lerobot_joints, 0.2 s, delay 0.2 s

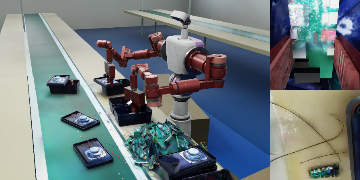R joints 157 -38 -126 -106 84 127 47, 387 -411 140, 1 0 -100, -3 -100 0, 92. L joints 2 92 7 -97 -89 83 -117, 331 -7 63, -4 0 -100, 30 -95 -1, 31. Camera 945 1677 874, -32 -88 -34, -94 34 0
{"right_j1.pos": 156.6, "right_j2.pos": -37.8, "right_j3.pos": -125.8, "right_j4.pos": -106.1, "right_j5.pos": 83.8, "right_j6.pos": 127.1, "right_j7.pos": 46.7, "right_grip.pos": 100, "left_j1.pos": 2.4, "left_j2.pos": 92.3, "left_j3.pos": 7.2, "left_j4.pos": -97.3, "left_j5.pos": -89.1, "left_j6.pos": 82.7, "left_j7.pos": -117.5, "left_grip.pos": 34}

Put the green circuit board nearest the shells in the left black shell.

{"right_j1.pos": 156.6, "right_j2.pos": -37.8, "right_j3.pos": -125.8, "right_j4.pos": -106.1, "right_j5.pos": 83.8, "right_j6.pos": 127.1, "right_j7.pos": 46.7, "right_grip.pos": 100, "left_j1.pos": 2.9, "left_j2.pos": 92.3, "left_j3.pos": 7.7, "left_j4.pos": -97.3, "left_j5.pos": -88.6, "left_j6.pos": 82.3, "left_j7.pos": -117.5, "left_grip.pos": 45}
